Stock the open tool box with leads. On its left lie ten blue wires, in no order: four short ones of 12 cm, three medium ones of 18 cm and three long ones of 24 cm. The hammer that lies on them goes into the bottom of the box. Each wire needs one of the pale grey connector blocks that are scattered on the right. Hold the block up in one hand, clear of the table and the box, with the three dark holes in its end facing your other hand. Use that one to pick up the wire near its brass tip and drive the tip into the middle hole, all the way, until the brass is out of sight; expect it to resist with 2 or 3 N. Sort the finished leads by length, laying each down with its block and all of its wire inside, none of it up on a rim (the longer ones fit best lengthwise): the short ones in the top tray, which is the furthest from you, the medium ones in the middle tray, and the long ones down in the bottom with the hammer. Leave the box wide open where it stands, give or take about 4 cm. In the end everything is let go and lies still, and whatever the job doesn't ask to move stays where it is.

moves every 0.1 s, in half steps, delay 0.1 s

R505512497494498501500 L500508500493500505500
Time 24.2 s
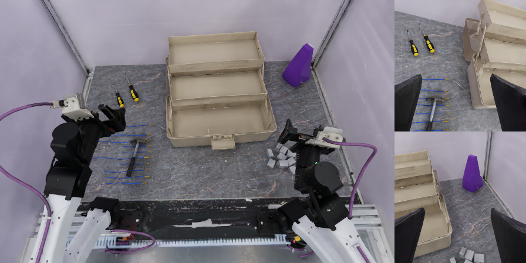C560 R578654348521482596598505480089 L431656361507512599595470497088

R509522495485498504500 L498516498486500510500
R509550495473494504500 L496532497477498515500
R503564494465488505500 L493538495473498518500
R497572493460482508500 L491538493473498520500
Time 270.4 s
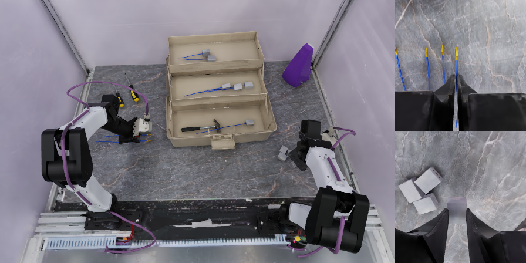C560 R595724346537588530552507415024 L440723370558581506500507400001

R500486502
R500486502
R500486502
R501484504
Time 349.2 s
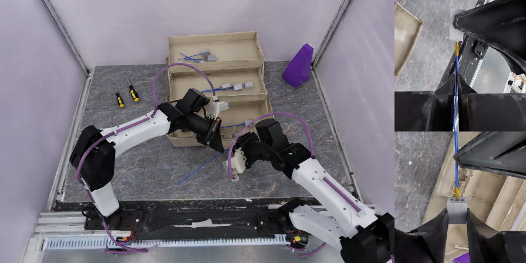C560 R531696351436568536458430558024 L521696346580558486541429442001

R493502493 L506500503
R497502495 L511498508
R497502495 L515498510
R497502495 L516500513
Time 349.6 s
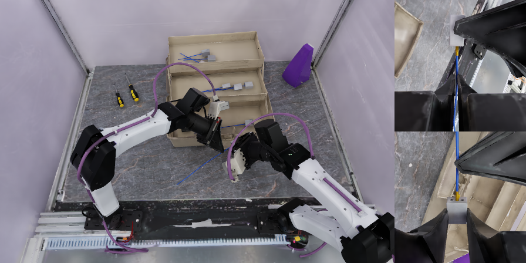C560 R530696350436568535457430557024 L521696346580558486541429442001

R497504495 L517500511
R497504495 L518500513
R495504493 L520500513
R493504493 L517500511
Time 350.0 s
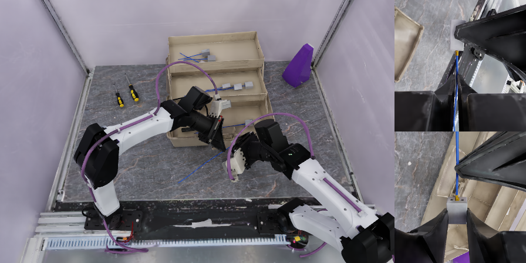C560 R531696351437568536457430557024 L522696347580558485541429443001

R493504493 L515498510
R495502495 L511498508
R497502495 L511498508
R496502497 L511498508
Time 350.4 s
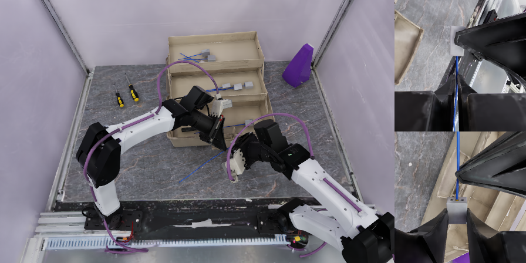C560 R530696350436568536457430557024 L523696348580558484541429443001

R496502497 L511498508
R498502498 L509498507
L509498507
L507496505
L507496505
L507496507
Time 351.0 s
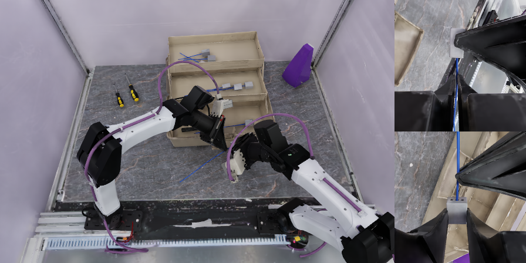C560 R530697350436569535457430557024 L524696348579559484541429443001

L505496507
L505496507
L505496507
R496498499 L505496507
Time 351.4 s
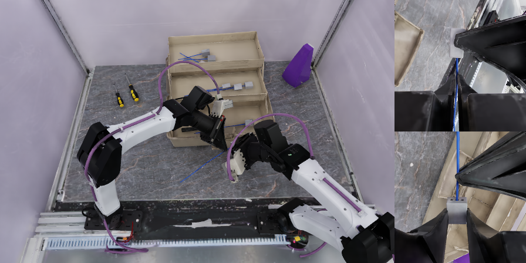C560 R530697350436569535457430557024 L524696348579559485542429443001

R496498497 L503496505
R496498497 L503496505
R496498497 L503496505
R496498497 L503496505
R496498497 L503496505
R496498497 L503496505
R496498497 L503496505
R496498497 L503496505
R496498497 L503496505
R496498497 L503496505
R496498497500498502530 L503496505
R496498497500498502530 L503496505
R496498497500498502528 L503496505
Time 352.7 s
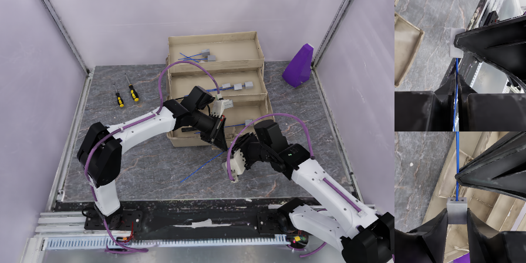C560 R529697349435568533457430557038 L525695349581557487540430441001

R512502512503506494500 L486512486493500509500
R514502512503508492500 L484516483490500511500
R514502512503508492500 L484516483490500511500
R512502512503508494500 L484516483490500511500
R519486505505508495500 L484516483490500511500
R525472496507508497500 L484516483490500511500
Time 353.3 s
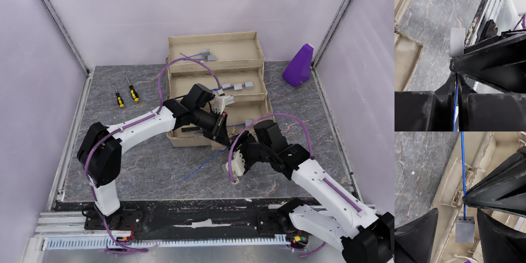C560 R528696348433567531457430557053 L526694351583555489538430439001

R550462491504514499500 L489514504504506513500
R574452491502520500500 L496510528520510515500
R583472499496534501500 L506506552534514515500
R575500499488542502500 L506508564542518517500
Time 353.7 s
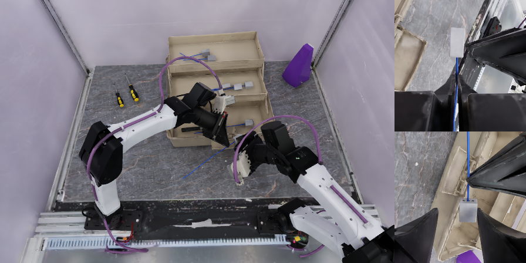C560 R535693347435567536461430559053 L526694352580559489541434438001

R555516498487544506500 L504514565546520519500
R548522503486552510500 L502518567547522523500
R553526508488560512500 L502518567549524524500
R556522515490564515500 L502516567551526526500
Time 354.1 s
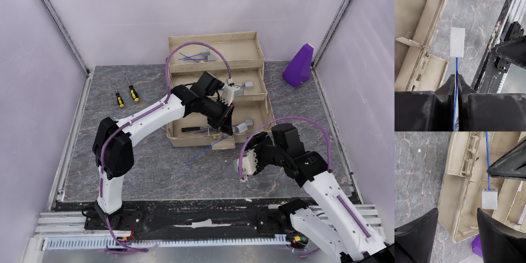C560 R542694346440567543473432568053 L530692363575566497540451422001

R556514521495566517500 L500516565551526526500
R555512523497566520500 L498514564553524526500
R557512525498566524500 L493514562553522524500
R557510525502566527500 L491512559553520524500
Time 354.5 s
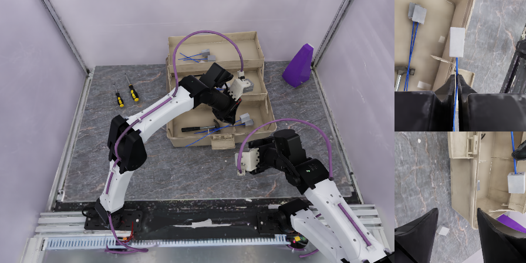C560 R547697347447566554495434575053 L532691374569572507535475410001

R557508525504566529500 L489512557556520521500
R553506524506564529500 L491510557556518517500
R553502524507562531500 L493518556556516515500
R553502526509562534500 L495524558557514511500
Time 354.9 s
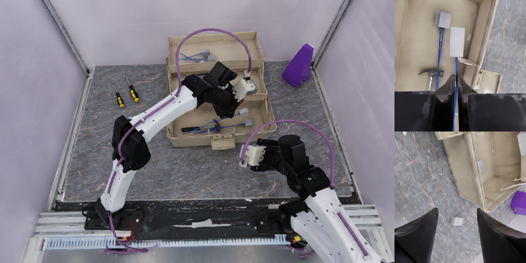C560 R554699348455560566522436573053 L531693380564575518529499404001

R555504525509562536500 L494534554545510507500
R553504524510560538500 L494530552538506500500
R551502524512558538500 L496526550529504494500
R549500526512556540500 L495534548522502491500
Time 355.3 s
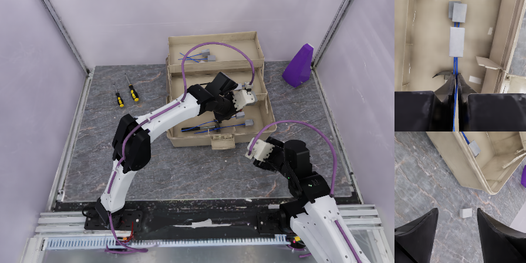C560 R560702349464554576548441564053 L530704385559577526523515404001

R547500525514554543500 L496536542517502493500
R547498525514552543500 L494546542513502492500
R545498525513550545500 L494552538511502494500
R541496524513546545500 L497562532509502493500
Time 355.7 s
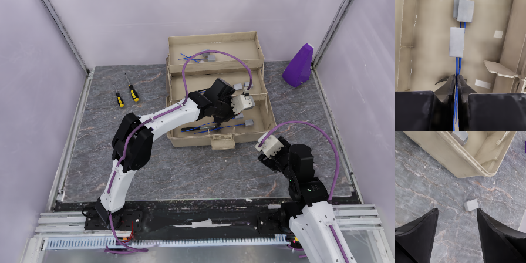C560 R566705351474547584571451550053 L530711388560574529523519405001

R529492523513534534500 L500552524507504495500
R525490522513532532500 L503556519505504497500
R523488522513530532500 L503550517505504497500
R523490522512530528500 L502544516503504496500
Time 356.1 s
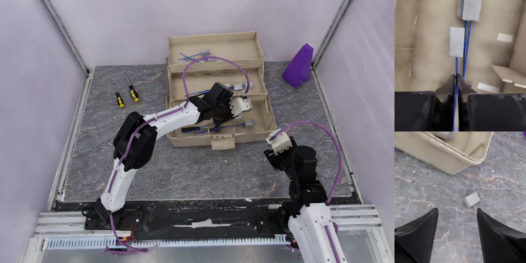C560 R571706353481543588585462536053 L530717391561573531524520405001

R527492520510532528500 L500542514
R525494520508530528500 L500538512
R529496521506532525500 L498534512
R530498519505528521500 L498528510
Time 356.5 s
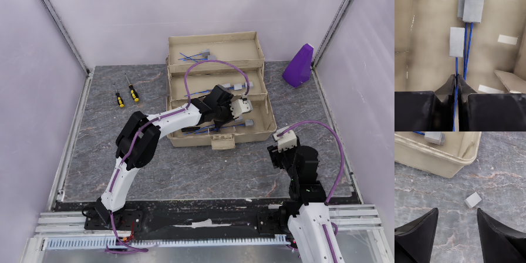C560 R573706355486540591592472527053 L531721392562572531524520405001

R528498518507528519500 L499524508504504499500
R530496519507528519500 L499520508
R531496519507530521500 L499520508
R530494517507528517500 L497522506
